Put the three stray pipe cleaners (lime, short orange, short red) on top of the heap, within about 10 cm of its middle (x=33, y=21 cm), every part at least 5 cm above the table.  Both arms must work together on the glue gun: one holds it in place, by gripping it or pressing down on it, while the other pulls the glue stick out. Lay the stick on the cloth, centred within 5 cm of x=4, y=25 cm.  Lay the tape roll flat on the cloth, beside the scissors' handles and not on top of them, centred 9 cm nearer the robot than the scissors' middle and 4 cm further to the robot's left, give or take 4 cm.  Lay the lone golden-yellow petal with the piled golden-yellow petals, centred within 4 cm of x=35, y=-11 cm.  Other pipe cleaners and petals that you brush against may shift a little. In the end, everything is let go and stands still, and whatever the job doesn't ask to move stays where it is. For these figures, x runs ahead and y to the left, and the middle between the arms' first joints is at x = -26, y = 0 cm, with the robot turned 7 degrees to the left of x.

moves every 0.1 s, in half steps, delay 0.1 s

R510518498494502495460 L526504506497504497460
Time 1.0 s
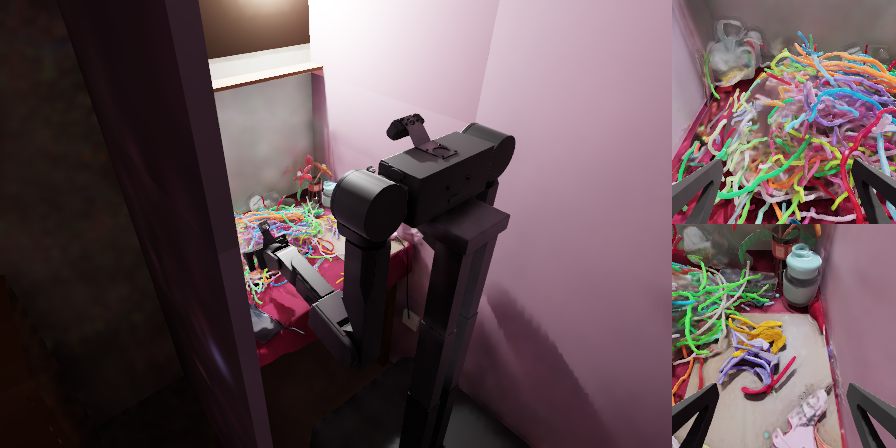C534 R525697583449561561577500564099e604695504 L435698509440536572577500564099e505695410

R519538493488504490460 L552508512492510494460
R522542492486504488460 L576508519491514492460
R523548491485504487460 L583504522492516494460
R523548491486504488460 L583500525495516493472
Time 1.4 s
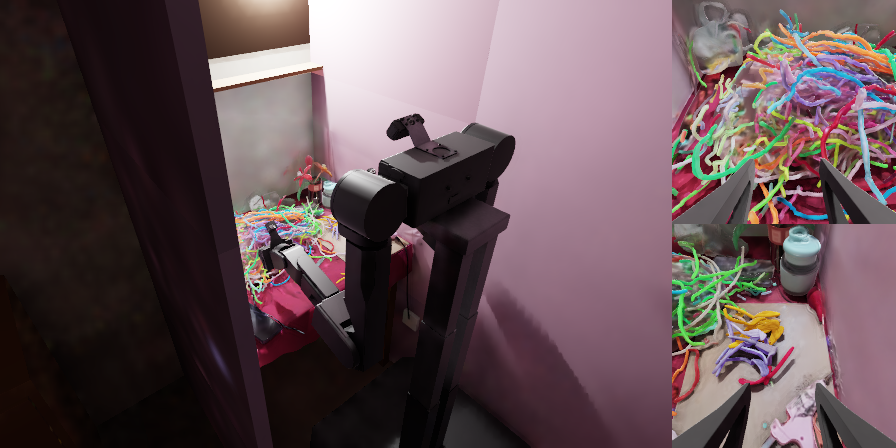C534 R527701582452566558578501563042e604695504 L444701510446544572580501560042e506696409

R522546492486504488467 L580500523492514494488
R525548492486504488486 L582502527491514492500
R525546492486504488500 L584500531494516492500
R526548491485504487500 L582498529497516495500
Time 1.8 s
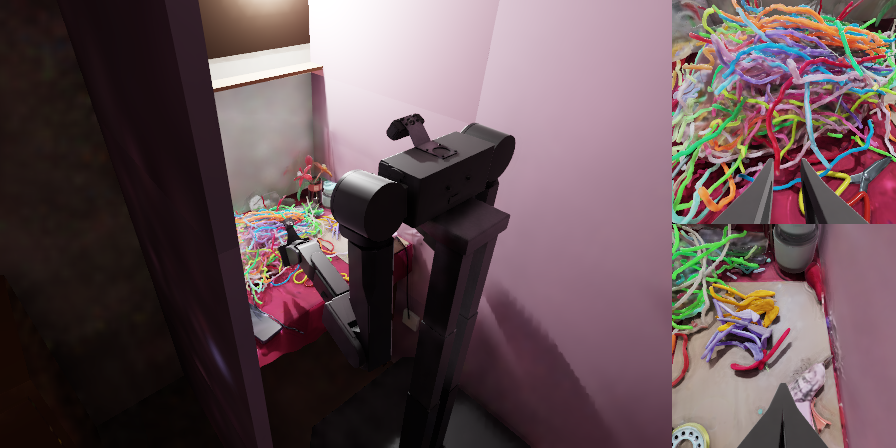C534 R530707581457573554579501561000e604696503 L458703514455553572586502551021e511696410

R525546492486504488500 L579500527495516496500
R524546494486504488500 L582502529495518496500e502500504
R524544494487504487500 L580498533497518497500e496502507
R519542495489504488500 L581500531497520497500
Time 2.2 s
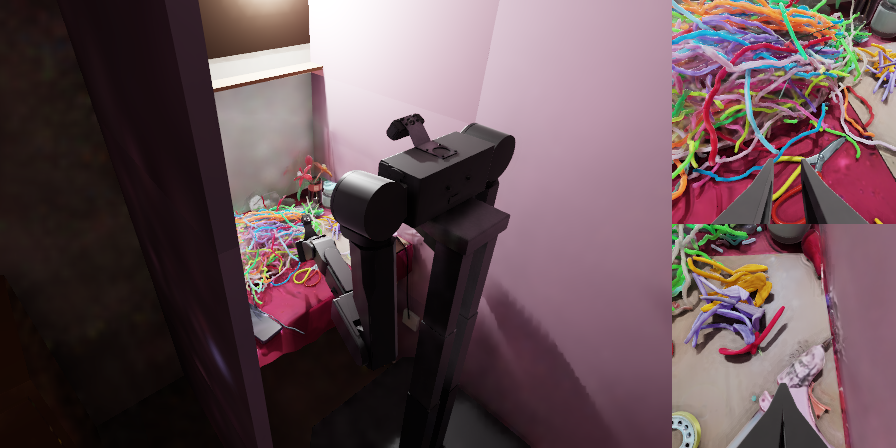C534 R533713579463579548580501560000e604696503 L474705520466558574591502541021e513696411

R518538497491502490500 L571500528496518499500
R515538497489502491500 L574500530494518498500
R511536499491502492500 L581498537497518495500
R510536501491500492500 L579498540498518496500e494504529
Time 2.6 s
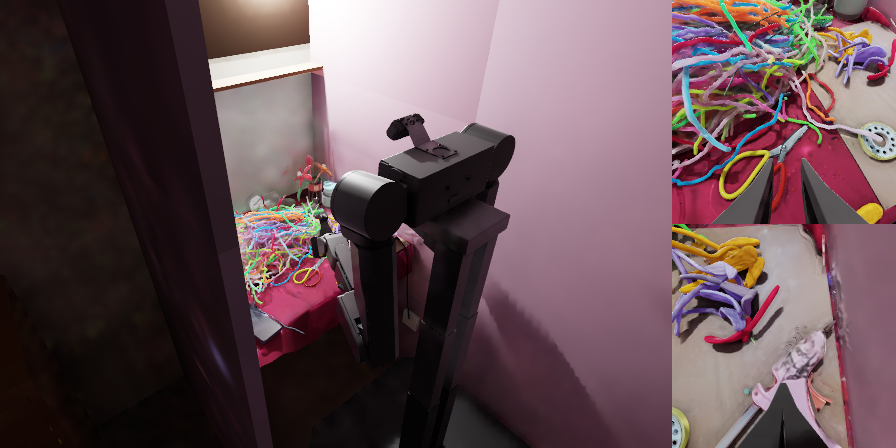C534 R535719579467584544581501558000e604696503 L487706524475562575595503530021e513697414

R507532501492500494500 L577504538495520496500e486502530
R506526505495500493500 L573502540494522498500
R505524504495500493500 L566502537496518499500
R505524504 L572506542497518497500
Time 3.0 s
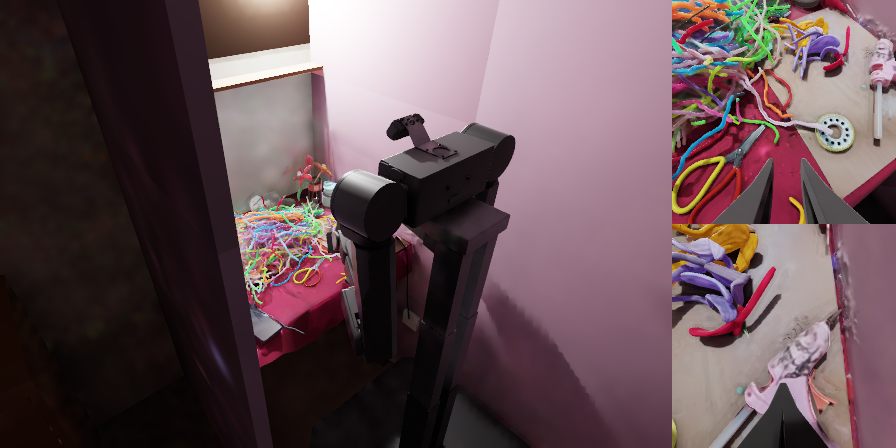C534 R535723578470586541581501558000e604696503 L501708529486566574598502517021e512697419

R505522504 L574510546495518496500e486502548
R506522502 L568512546494518498500e476500550
R508520499 L565520547497520500500
R511520499 L561530543496514499500
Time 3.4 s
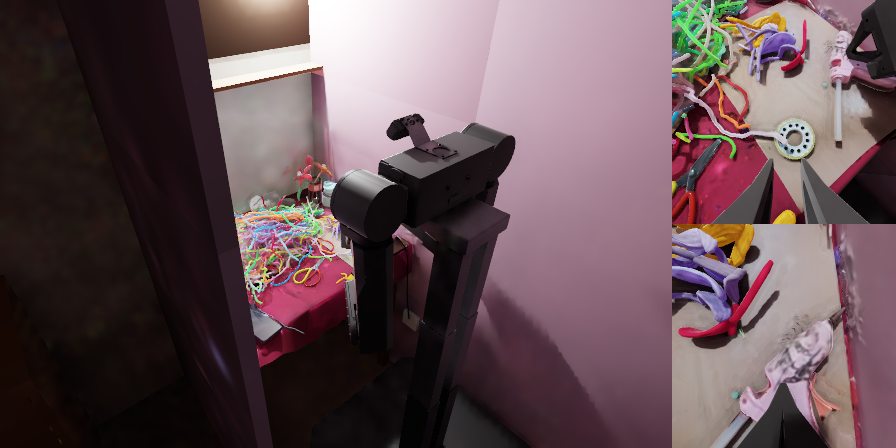C534 R535726579470587540582501558000e604695503 L514711537495569572600502505021e511697426

R514520499 L562530541497512497500
R514520499 L544510534501508498500e488498537
R514518496 L529512527500506500500e475496534
R512516495 L525514526502510501500
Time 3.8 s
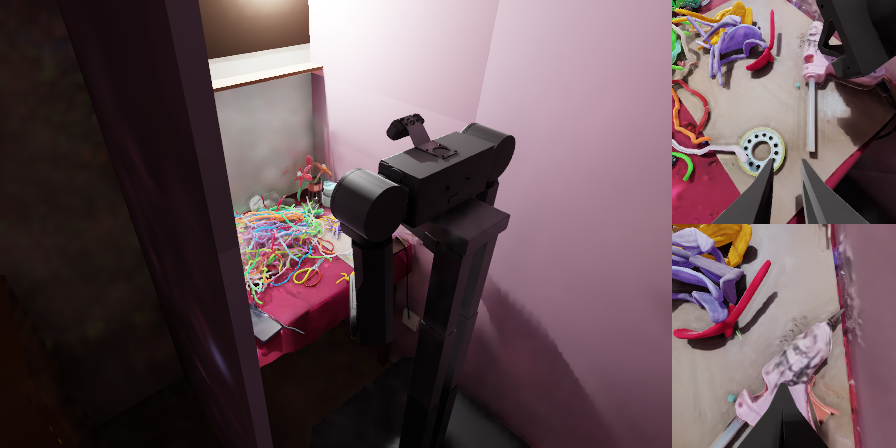C534 R535726579470586541581500558000e604695504 L524716542500571571600500499021e512697432

R511516496 L522522521497508500500
R511516496 L522518518
R512516495 L520508519
R511516496 L523498522503504500500e478494529
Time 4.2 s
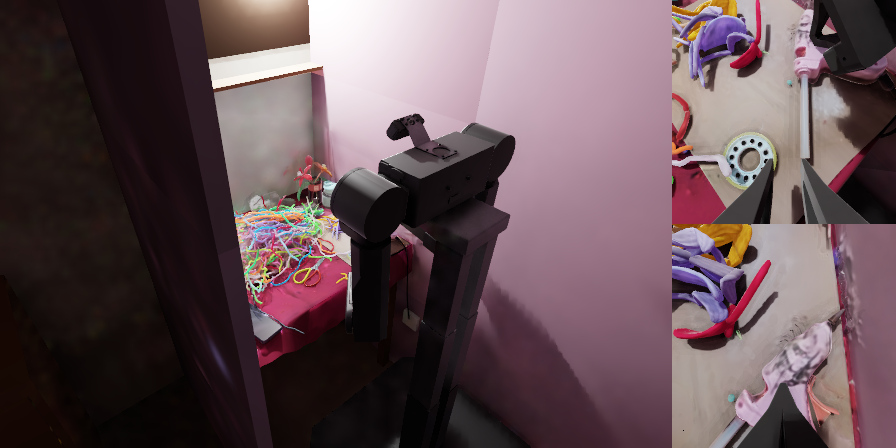C534 R535726579470586541581500558000e604695504 L526721544502572569600501496021e509697435

R511516496 L519496521e470494530
R509514495 L512498520503508503500
R509514495 L505510509
R509514495 L509512508
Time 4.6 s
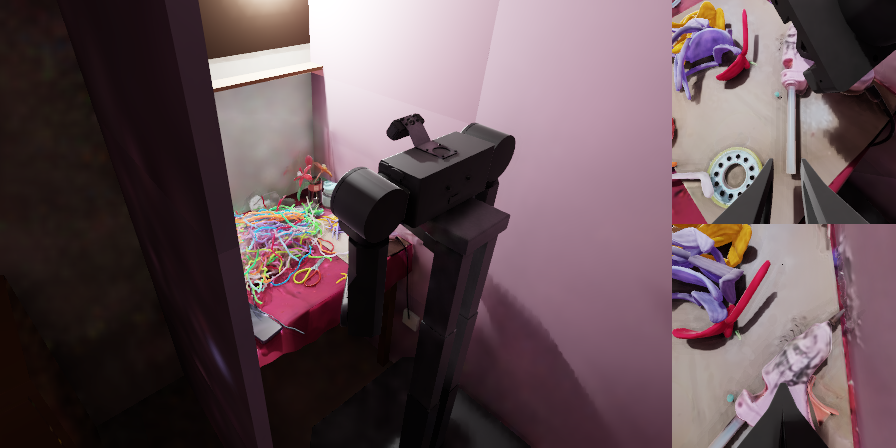C534 R536726580470586541581500559000e605695504 L529721548504572570600500494021e507696439

R509514495 L508502509
R509514495 L506496508e486496514
R509514495 L505492509e484496513
R509514495 L502492510
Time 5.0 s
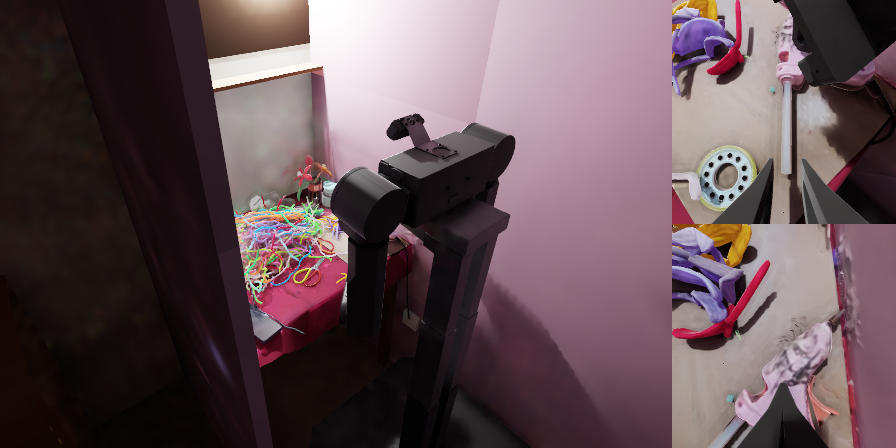C534 R536726580470586541581500559000e605695504 L531722548505572569600500494021e506696440

R509514495 L496496505
R509514495
R509514495 L497498503
R509514495
R509514495
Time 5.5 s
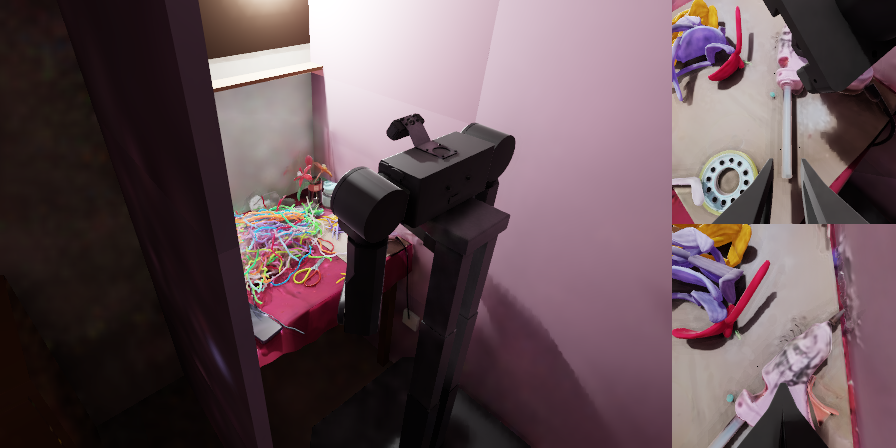C534 R536726580470586541581500559000e605695504 L531722549504571570600501493021e505696441

R509514495
R509514495
R509514495
R509514495
R509514495 L501518508
R509514495 L502536520
R509514495 L502542517
R509514495 L505532512e488494521
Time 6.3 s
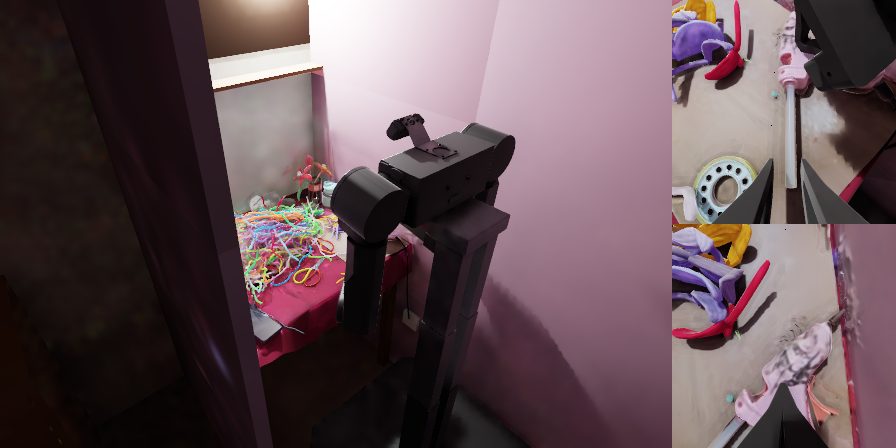C534 R536726580470586541581500559000e605695504 L529727550504571570600501493021e504695442

R509514495 L511518512e489494519
R509514495 L507516511
R509514495 L503514503
R509514495 L506508499
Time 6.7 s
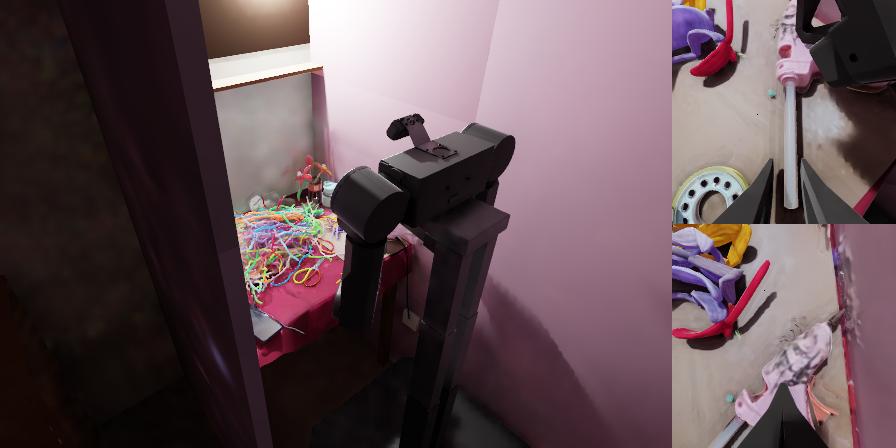C534 R536726580470586541581500559000e605695504 L530731552504571570600501493021e502694445

R509514495 L507498504501502498480
R509514495 L507496504501502498480
R509514495 L504498501500500500491
R509514495 L503496503500500500492
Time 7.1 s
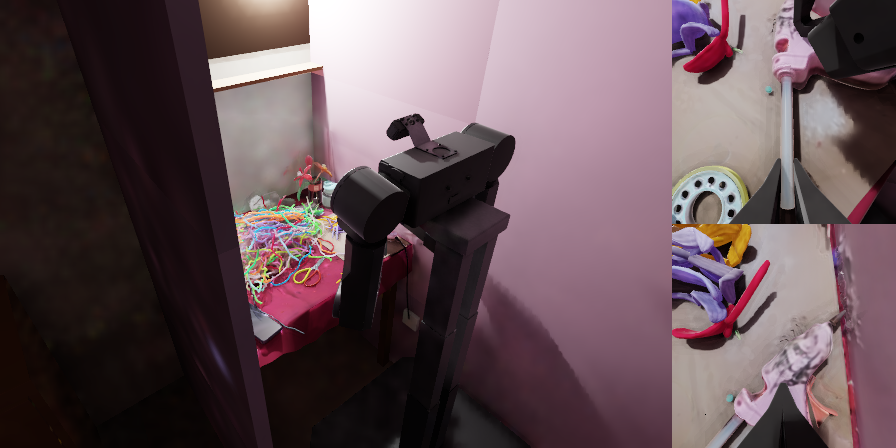C534 R536726580470586541581500559000e605695504 L530732552505571570600501492009e502694445

R509514495 L503496503500500500492
R509514495 L502498501500500500492
R509514495 L500498487
R509514495 L499498473
R509514495 L501494464
R509514495 L499492457
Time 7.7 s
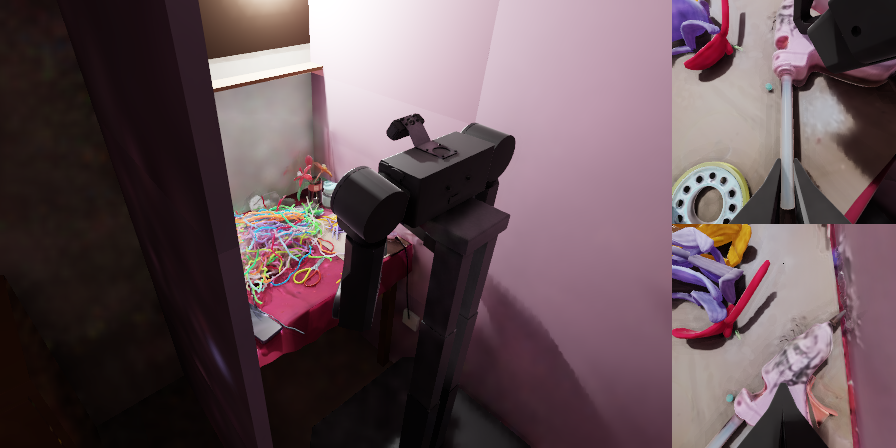C534 R536726580470586541581500559000e605695504 L530731550505572570600501492009e502695444

R508514494 L501478459e480502465
R508514494 L503462456e478502464
R508514494 L503438453
R508514494 L503422453
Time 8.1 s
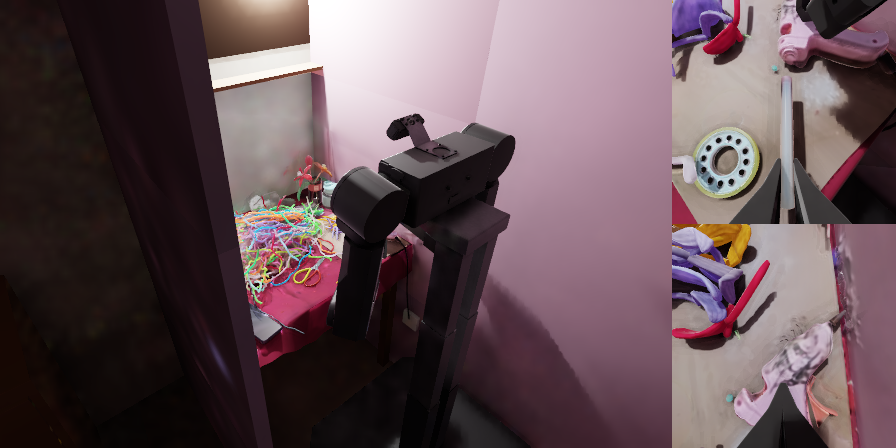C534 R536726580470586541581500559000e605695504 L529727543504573569600501493009e498695438

R508514494 L507446470
R508514494 L507474488
R508514494 L505500491
R508514494 L505504491
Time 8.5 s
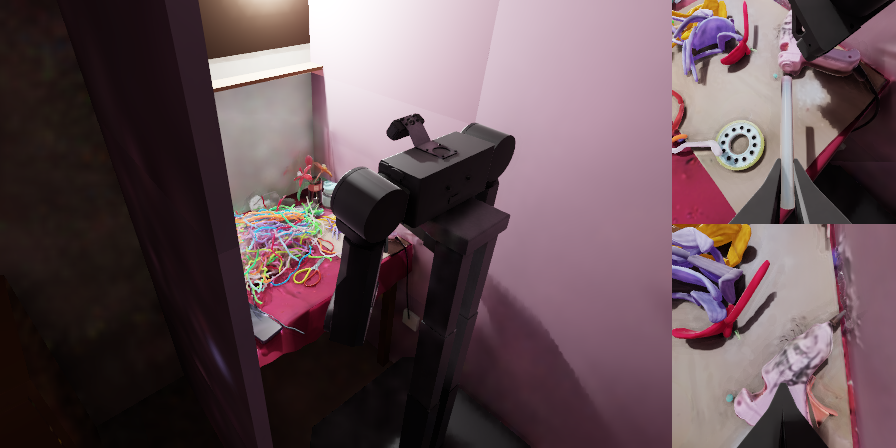C534 R536726580470586541581500559000e605695504 L529718539505571570600500493009e497695434

R508514494 L505504491
R508514494 L505504491
R508514494 L502502494
R508514494
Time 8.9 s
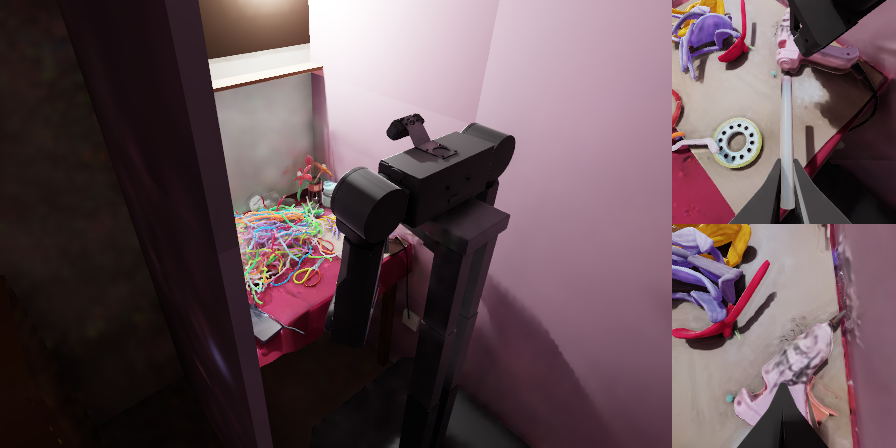C534 R536726580470586541581500559000e605695504 L530718538505571570600500492009e497695433

R508514494
R508514494
R508514494
R508514494
R508514494
R504486495502500501500 L480502483500494500492
R501460496505500504500 L460502467500486500492
R496440499509500508522 L443504453500482500492
R481422507515500513522 L435500453500480500492
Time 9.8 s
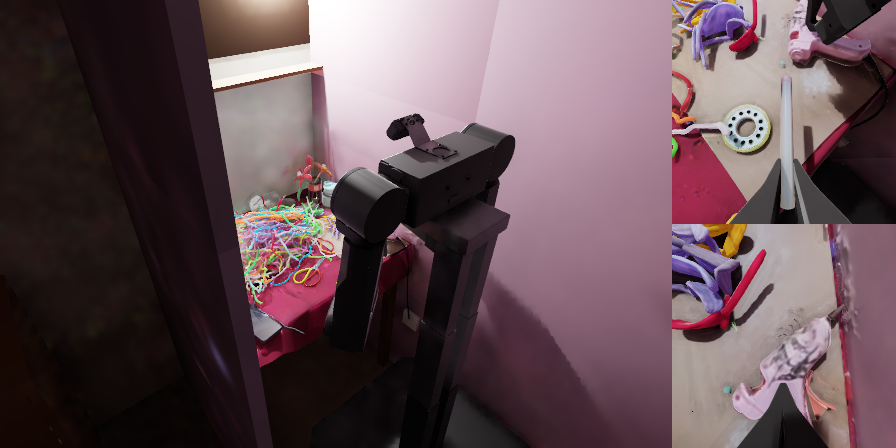C534 R538726578472587540581500558002e606695503 L526719533502572570600501497009e497695428

R473408514520498517518 L433494455500478500492
R467400514523498519500 L435494456501478498492
R467400514525498520500 L438496456501480498492
R466398513526496522500 L435498453500480500492
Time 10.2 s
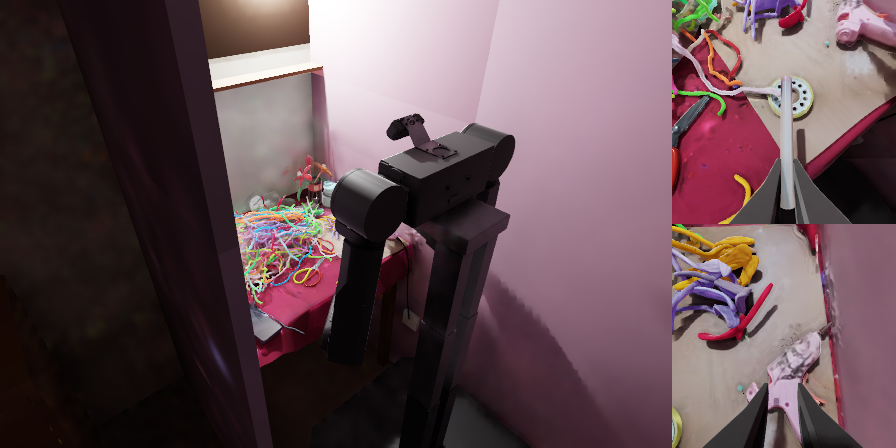C534 R536716579466581547581500559022e606695502 L514719523492572569599501511009e495695418

R472422508520496517500 L455496473503486500492
R472422508520496517500 L458496473503486500492
R471414510523496519500 L447498464501482498492
R468400510525496523500 L434500451500478500492
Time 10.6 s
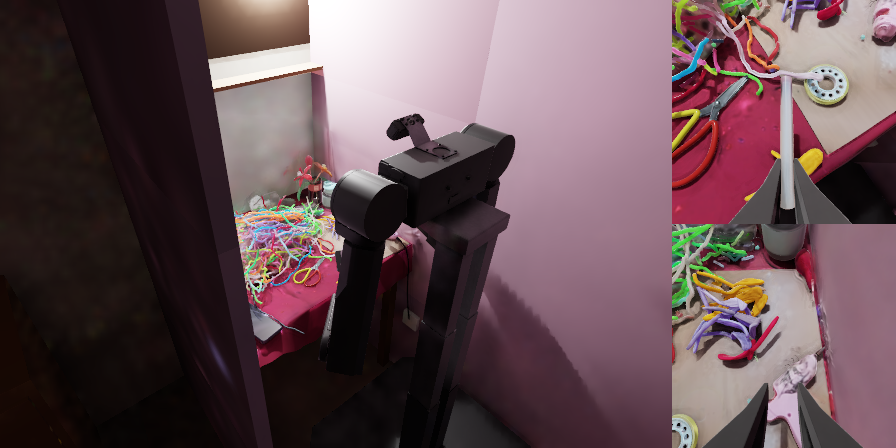C534 R533706581460573555580499560022e606695502 L505719516485571568598501521009e494694410

R474420507519496518500 L453502469500486500492e505494465
R474418507520498517500 L458498473501486498492
R471408510523498519500 L447496464501480498492
R465392510528496523500 L439498454501478498492
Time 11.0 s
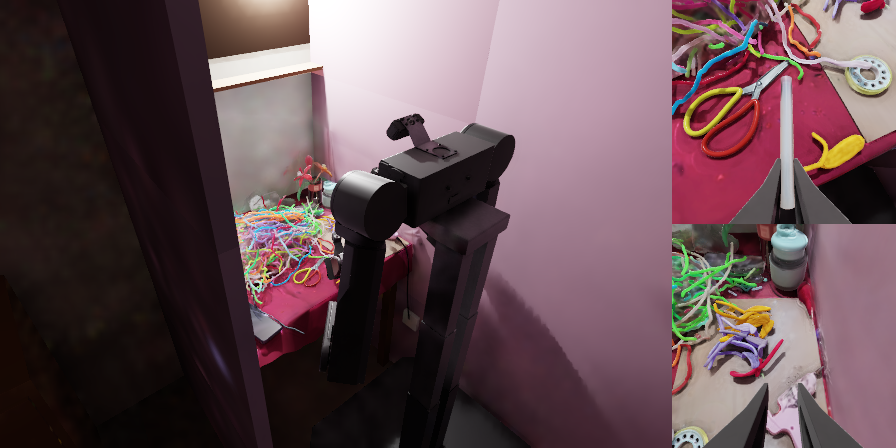C534 R531698582453565560579500561022e606695502 L496720509477571566595501532009e494692402

R470412508520496519500 L456500469500486500492
R472412505519496518500 L455500470500486500492
R469404506525496520500 L447498464501482498492
R465388507528494523500 L434502448500478500492
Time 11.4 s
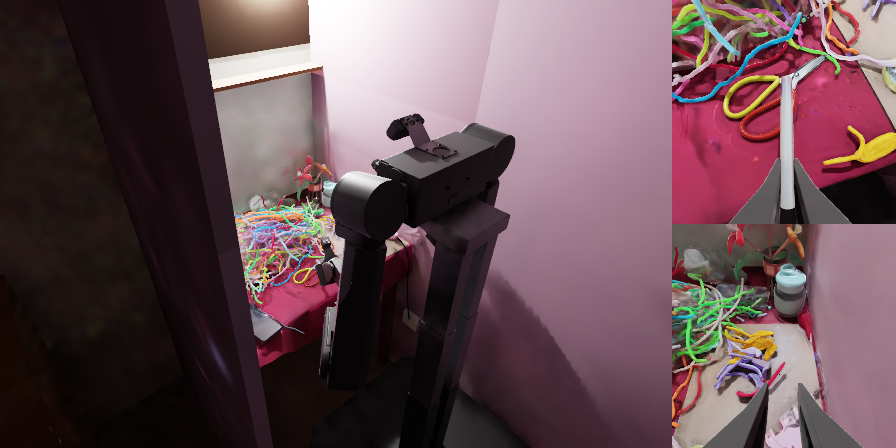C534 R528688584448554566578500562022e605695504 L487720502470571563591501542009e494690396

R472412503519496518500 L456502466500486500492
R482438500513498513500 L459504471501486498492
R485456496508498509500 L449506465503482497492
R485458496508498509500 L436514452498478499492
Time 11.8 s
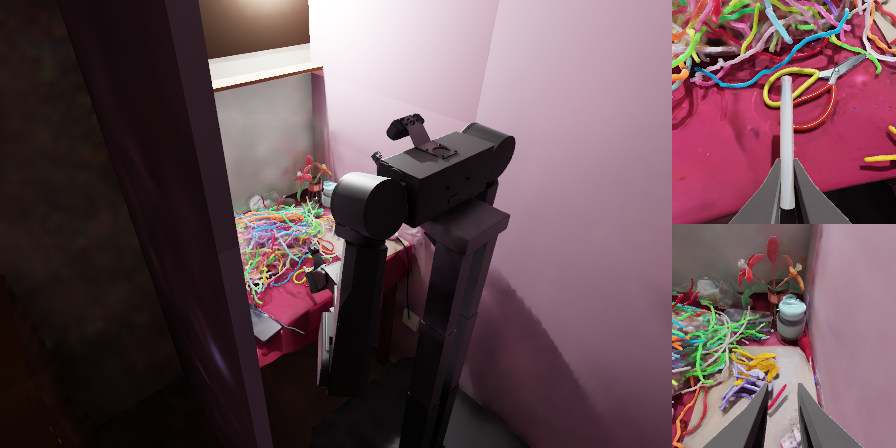C534 R526681585445547569578499563022e604695505 L479720494464571560586500551009e493687390

R485458496508498509500 L441524456499482502492
R485458496508498509500 L452530467500488500492
R488466498506498508500 L459540465496490499492
R491480495 L466530472496492499492e507496488
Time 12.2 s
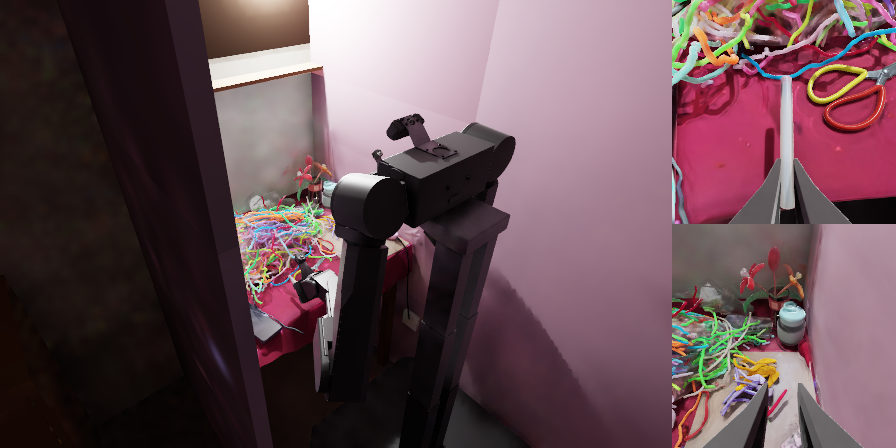C534 R526677585444543570578499563022e604695506 L469724487458570557580500559009e493685385

R494492495 L477528481496492499492e511500493
R494496495 L479526485498492499492
R497498497 L483528489500494497492
L482524487498494499492
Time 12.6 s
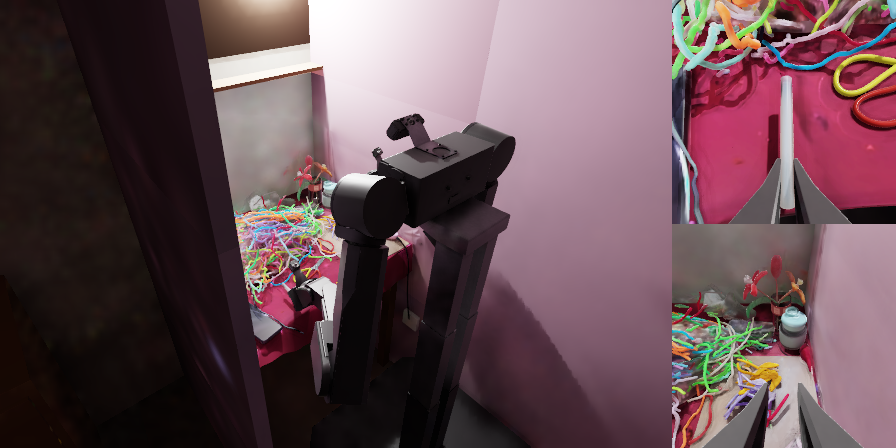C534 R525676585443542570577500563022e603695506 L465728484456571555579501562009e493684383

L488520490498494499492
L492520494
L494522495
L494524495
